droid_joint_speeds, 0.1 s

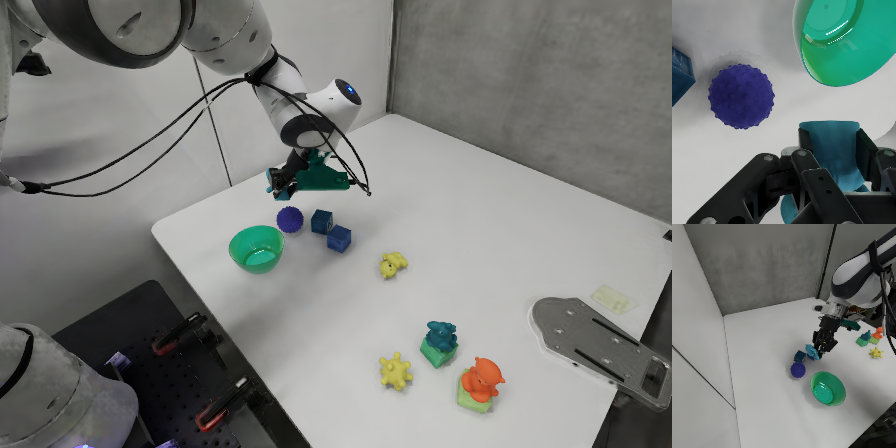R joints -2 36 14 -108 29 129 -82, 553 218 197, -25 47 -85, -90 21 38, 35. Camera 169 -393 737, 50 54 -68, 72 -70 -2

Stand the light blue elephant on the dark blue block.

[-0.54, 0.79, 0.34, 0.76, 0.21, -0.36, -1.22, 1.00]
